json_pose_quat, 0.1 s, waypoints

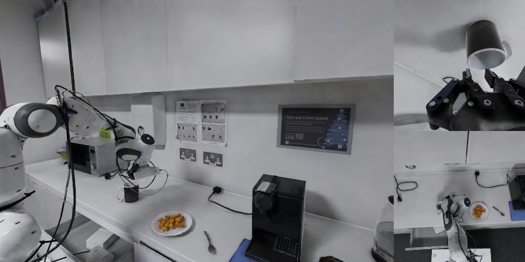R 573 157 143, 21 60 -77, -95 32 -1, 36. Camera -102 -773 562, 80 58 -14, 58 -81 -1
{"arm": {"position": [0.573, 0.157, 0.143], "rotation": [0.281, -0.552, 0.761, 0.194], "gripper": 0.036}}

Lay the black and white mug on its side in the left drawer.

{"arm": {"position": [0.590, 0.163, 0.137], "rotation": [0.289, -0.553, 0.752, 0.212], "gripper": 0.035}}
